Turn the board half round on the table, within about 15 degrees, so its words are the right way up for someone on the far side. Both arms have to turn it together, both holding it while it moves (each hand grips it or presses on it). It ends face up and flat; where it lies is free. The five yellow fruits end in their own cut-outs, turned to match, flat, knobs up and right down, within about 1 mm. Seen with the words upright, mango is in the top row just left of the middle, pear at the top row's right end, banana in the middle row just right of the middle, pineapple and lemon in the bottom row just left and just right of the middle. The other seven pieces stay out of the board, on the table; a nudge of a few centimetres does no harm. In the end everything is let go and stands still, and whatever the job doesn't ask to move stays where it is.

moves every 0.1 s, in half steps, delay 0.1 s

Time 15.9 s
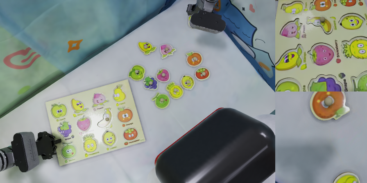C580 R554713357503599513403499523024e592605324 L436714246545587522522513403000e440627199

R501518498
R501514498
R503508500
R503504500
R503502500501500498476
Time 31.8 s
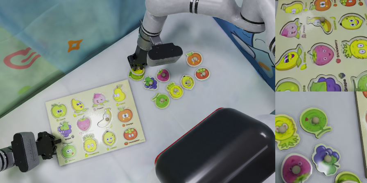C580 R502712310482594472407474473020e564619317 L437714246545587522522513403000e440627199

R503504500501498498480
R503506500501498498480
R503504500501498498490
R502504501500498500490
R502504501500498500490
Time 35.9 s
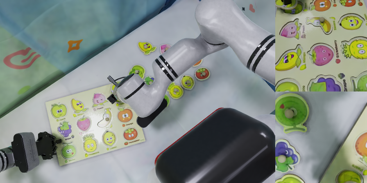C580 R485710288479596517432498427011e541615305 L437714246545586522522514403000e440627199

R502516497 L496508499
R503514500 L496508499
R505512496 L494508498
R506510495 L494508498
R510506490 L496508499
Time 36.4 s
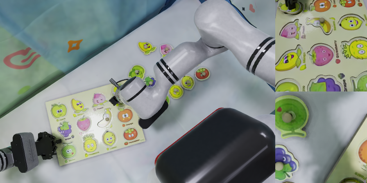C580 R486713287479596517432498427011e542617304 L437714246546586522522514403000e440627200

R512504487e499494504 L496508499
R510506490497498498490e496490502 L494508498
R505504496495498494490 L494508498
R504504498490500487490 L494508498
R502506497488502483490 L494508498
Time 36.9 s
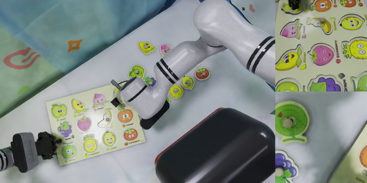C580 R487714286483598513433498426011e541616304 L437714246546586523522514403000e440627200

R502506497490500487490 L494508498
R502506497493496490490 L494508498
R504504498495490494490 L494508498
R501504498500486497490 L494508498
R500504500500490500490 L494506498
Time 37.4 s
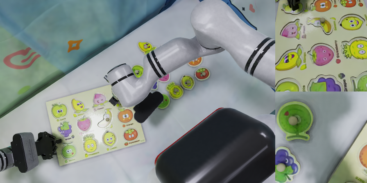C580 R487714286490599507437499422011e539615303 L437714246546586523522514403000e440627200

R499502502 L496506499
R500498500500498500514 L497502500
R500496500500498500514e495486504 L500498500
R500496500500498500511e494486501
hold
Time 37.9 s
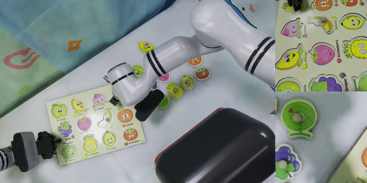C580 R486714286490599507439499421023e539614303 L437714246545587523522514403000e441628199

hold
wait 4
R500494500
R500486500
R502468504500504500500
R502454504499506502500
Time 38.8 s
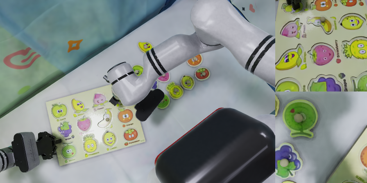C580 R487711286490599507438499421023e541612306 L437714246545587522522513403000e441628198

R518464526494530508500
R534480545489554512500
R557492575481580516500
R565494583474600521500
R577498597471606518500
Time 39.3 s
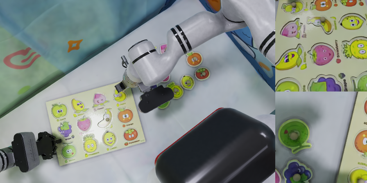C580 R496705297480598501407481467023e559612316 L437714246545587522522513403000e441628198

R578496596467606518500
R581496595462606514500e659528504
R582498591459604512500e646526484
R584500588454604511500
R583500589451604509500
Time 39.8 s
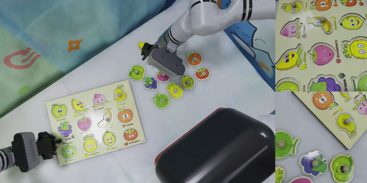C580 R514703319463593493426475562023e593616319 L437714246545587522522513403000e441628198

R576500582454594505500
R566500569456582505500
R543500542470552503500
R526502525484526501500
R508500506493510502500
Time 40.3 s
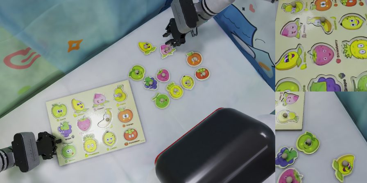C580 R526702333455588489474499597023e607617315 L437714246545587522522513403000e441628198

R505502504
hold
hold
hold
R491504498
R482506497
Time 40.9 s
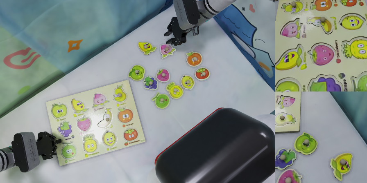C580 R527703334454588489476499597023e605618315 L437714246545587522522513403000e441628198

R446520489500498500500
R415532484500496500500
R407538478
R418540479500496500500
R454536485
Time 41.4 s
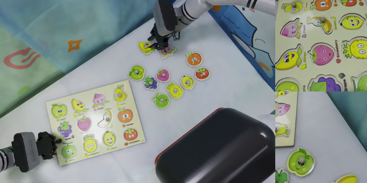C580 R510711331454588489475499597023e595623316 L437714246545587522522513403000e441628198

R477526490
R498520499
R498514499
R500508500
R500504500
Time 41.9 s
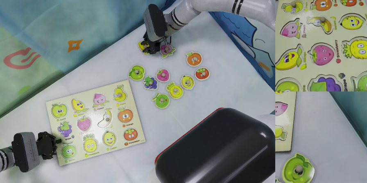C580 R507715330454588488474499597023e589626315 L437714246545587522522513403000e441628198

R501504498500498500477
R501504498500498500477
R502504497498500499487
R502502497500500497490
R501502498500500497490
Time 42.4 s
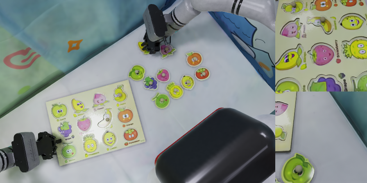C580 R507715330454588488475500597011e589626315 L437714246545587522522513403000e441628198

R503502500500498500490
hold
hold
hold
hold
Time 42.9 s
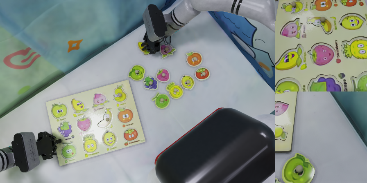C580 R507715330454588488474499596011e588626315 L437714246545587522522513403000e441628198

R503502500501500498514
R503502500501500498506
hold
hold
hold
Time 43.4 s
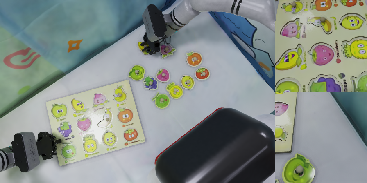C580 R507715330454588488474499596016e588626315 L437714246545587522522513403000e441628198

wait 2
R502504501
R502504501
R502506501
R503506500500500500484
R503506500500500500485
R503504500498502499490
R503504500498502499490
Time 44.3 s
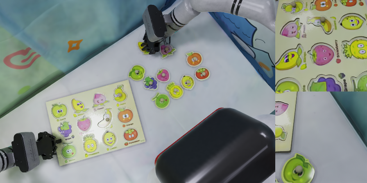C580 R507715330454588488474499596011e588626315 L437714246545587522522513403000e441628198

R503504500500500497490
R503504500
R504504498
R504504498
R503504500
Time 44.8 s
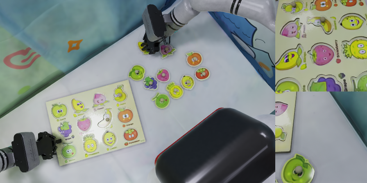C580 R507715330454588488474499597011e588626315 L437714246545587522522513403000e441628198

R503504500
R503504500
R504504498
R504504498
R503504500
R503504500
R503496500
R504488498
R501462496
R492438497500502503490
R473444472502506507490
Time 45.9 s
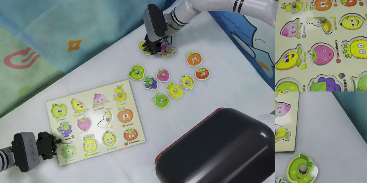C580 R508710328456589488474501597011e590625316 L437714246545587522522513403000e441628198

R457458448501510508490
R441474409500510510490
R427478393500514513490
R419482375501512516490
R416480375501512516490e455576444
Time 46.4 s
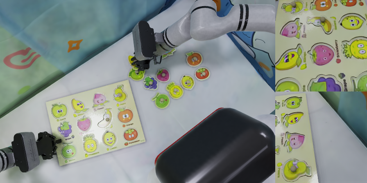C580 R494704308448585495489499599011e588629312 L437714246545587522522513403000e441628198

R418480369499512514490e443584425
R418478369496516515490
R426480382498512513490
R434482398496510512490
R458486436496506509490
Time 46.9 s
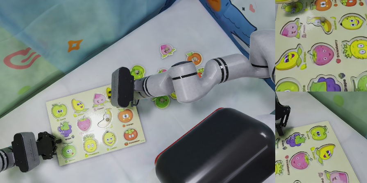C580 R478701282441580502501499600011e577643298 L437714246545587522522513403000e441628198

R479490464498502506490e476494505
R492494491e486486519
R492492501
R493492502
R494494501
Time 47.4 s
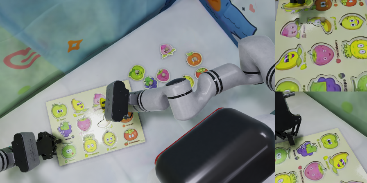C580 R475701275439579502503499600011e573644295 L437714246545587522522513403000e441628198

R496494499
R496494499
R496494499
R496496499
hold
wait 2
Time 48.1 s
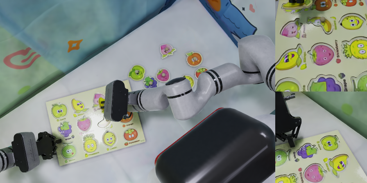C580 R474700275438578502503500600011e570643295 L437714246545587522522513403000e441628198

hold
R487502500
R473506500
R426520499e430476507
R386530500498496499490e393462500
R381530499 L500502500
R400534490 L498504499
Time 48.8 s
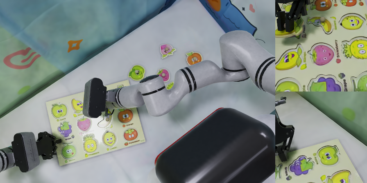C580 R455706278438579502503500600011e557639295 L437714246545587522522513403000e441628198

R445528487 L496506499
R480516487e471476506 L496508499
R496510492e484476518 L496508499
R500506507 L496508499
R501506506 L496508499
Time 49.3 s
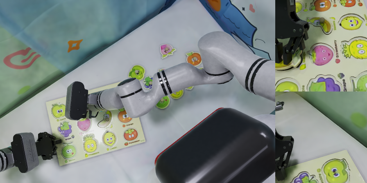C580 R448710276438579501501500600011e547634293 L437714246546586522522513403000e440627199

R502512501 L496508499
R503512500e492486511 L494508501
R505512496e489482514 L494508501
R510506503 L496508499
R518508503 L496508499
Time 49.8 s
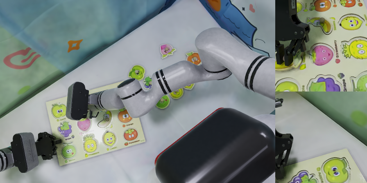C580 R448712276438578500501500600011e546632295 L437714246546586522522513403000e440627200

R514506501 L496508499
R512506501e497488510 L496508499
R509508502501500496490e487480510 L496508499
R506510502502498494490 L494508498
R503512502502500491490 L494508498
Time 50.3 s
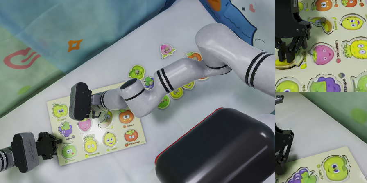C580 R450712276439579500501501600011e545630296 L437714246546586522522514403000e440627199

R504512501503500490490 L494508498
R504510501502500491490 L494508498
R502508501500500493490e477476500 L494508498
R502506501e479476502 L496506499
L496506499
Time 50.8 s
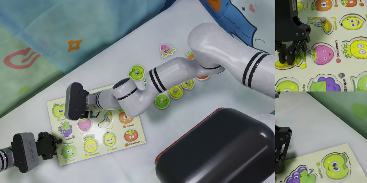C580 R449714276443582501501500600011e541627296 L437714246546586522522513403000e440627199

R502500501501500498514 L497502500
R502498501500500500514 L499498502
R502498501500500500512
R502500504e495490504
Re494492501
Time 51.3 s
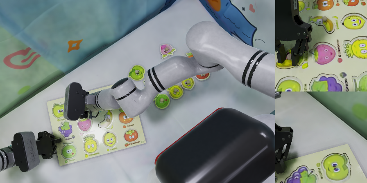C580 R449713276444583501501500600024e540625296 L437714247545587523522514403000e441628198

hold
hold
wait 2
R503494500
R501488498
R502470504
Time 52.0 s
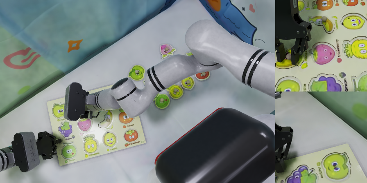C580 R450712275444583501501500600024e540623298 L437714246545587522522513403000e441628198

R505456506501498498500
R535464516504488495500
R564480528506478492500
R603496546510468487500
R624496555509460484500
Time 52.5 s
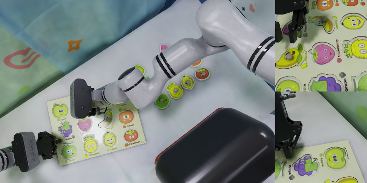C580 R462705278449586495483496598024e547615308 L437714246545587522522513403000e441628198

R635496560508458486500
R633494562506458489500
R636496559504458488500e605462550
R633494559503460490500e611476538
R639496554500460490500
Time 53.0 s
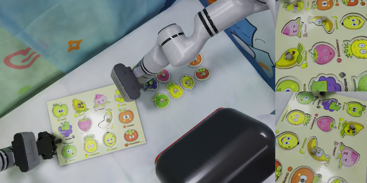C580 R496704290463591481441493580024e569604323 L437714246545587522522513403000e441628198

R641496555497460490500
R638496553496460492500
R638496553495462494500e599502494
R625496546494464495500e583508489
R617500540494468495500
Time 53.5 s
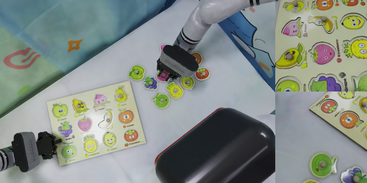C580 R530703303479592467412497548024e591601325 L437714246545587522522513403000e441628198

R576500525495480496500
R544500515497492498500
R512498507
R505500504
hold
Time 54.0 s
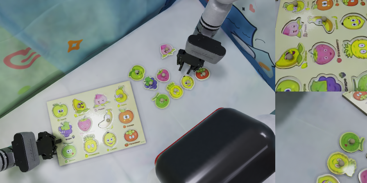C580 R541703306484591463408500539024e597601324 L437714246545587522522513403000e441628198

hold
R496502492
R492506484
R481522451
R472534424500498500500
R470538420499494502500
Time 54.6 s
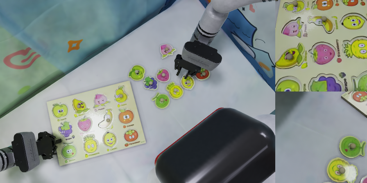C580 R538707298484591463408500540024e595603324 L437714246545587522522513403000e441628198

R473542435
R483534462
R492524481
R496516499
R501514498
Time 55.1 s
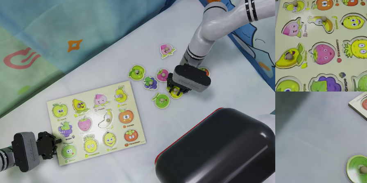C580 R534714289484591462407500538024e591609323 L437714246545587522522513403000e441628198

R503510500
R503506500
R503506500500500500476
R503506500500500500476e505510496
R504504501501500498486
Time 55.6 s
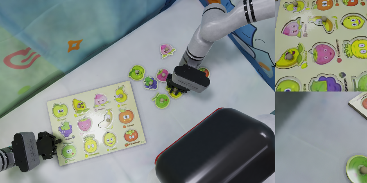C580 R534715289484591462407499538011e591610323 L437714246545587522522513403000e441628198

R504504501501500498490
R504504501501498498490
R504502501500498500490
R504502501
R504504501
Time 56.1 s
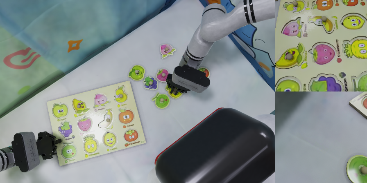C580 R534715289484591462407499537011e591611322 L437714246545587522522513403000e441628198

R504504501
R504504501
R504504501
R504502501
R504502501
R504504501
R504504501
R504502501501500498514
R504502501501500498506
R504502501
hold
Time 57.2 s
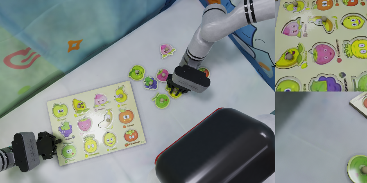C580 R534715289484591462407499538016e591611322 L437714246545587522522513403000e441628198

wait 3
R502502504
R502502504
R502502504
R502502504500500500484
R502502504500500500484
R502500501500502497490
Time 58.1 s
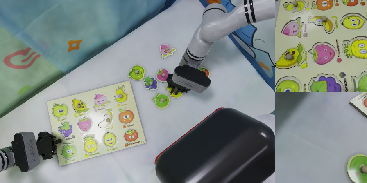C580 R534715289484591462407499537011e591611322 L437714246545587522522513403000e441628198

R502500501501502498490
R502500501500500500490
hold
hold
hold
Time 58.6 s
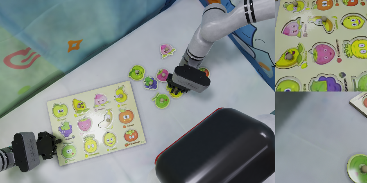C580 R534715289484591462407499538011e591610322 L437714246545587522522513403000e441628198

hold
R500492500
R500484500
R492460497
R484440495
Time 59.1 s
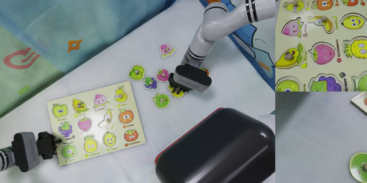C580 R535712289485592462408501538011e591609323 L437714246545587522522513403000e441628198

R456446479501508506490
R435462464502516507490
R401474442503522512490
R381482429502526514490e436536495
R368484416500524517490e426558482
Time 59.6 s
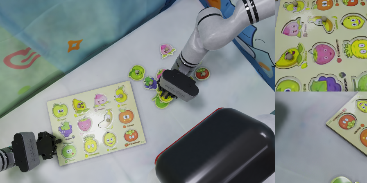C580 R518704281474592469418496556011e583608323 L437714246545587522522513403000e441628198

R369484412500526517490
R371482409498526516490
R368480409497524518490
R387486421495522516490e429574437
R405486427495518514490e443566435
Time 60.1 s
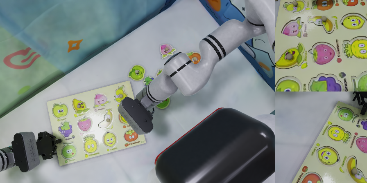C580 R486701264455587478437486576011e566622315 L437714246545587522522513403000e441628198

R444492448494512508490
R469492465496504505490
R486496485
R493494490
R496494492
